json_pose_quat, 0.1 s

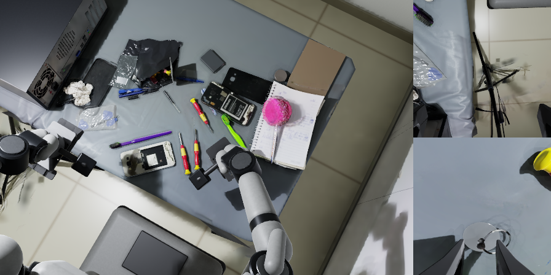R 438 -82 27, -1 0 -100, 40 92 0, 26. L 241 269 192, -2 -1 -100, -100 2 2, 89. Camera 220 -161 1438, 18 11 -98, 49 -87 -1
{"right": {"position": [0.438, -0.082, 0.027], "rotation": [0.003, -0.204, -0.979, 0.000], "gripper": 0.026}, "left": {"position": [0.241, 0.269, 0.192], "rotation": [0.010, 0.699, -0.715, -0.001], "gripper": 0.089}}

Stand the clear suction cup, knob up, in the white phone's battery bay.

{"right": {"position": [0.441, -0.082, 0.026], "rotation": [-0.001, -0.205, -0.979, -0.001]}, "left": {"rotation": [0.010, 0.700, -0.714, 0.000]}}
